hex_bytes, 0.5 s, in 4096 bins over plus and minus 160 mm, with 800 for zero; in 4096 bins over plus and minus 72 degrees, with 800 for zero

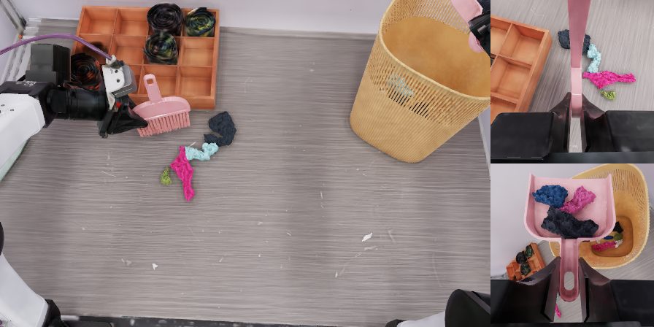R 336 443 400, 23 48 84, 72 50 -48, 25. L -194 739 422, 85 48 23, 27 -2 -96, 10. Camera 863, 1 92 40, 100 -2 0

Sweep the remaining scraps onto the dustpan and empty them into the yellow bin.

8547F086E7F9644BACFFF800800800800800800FFF
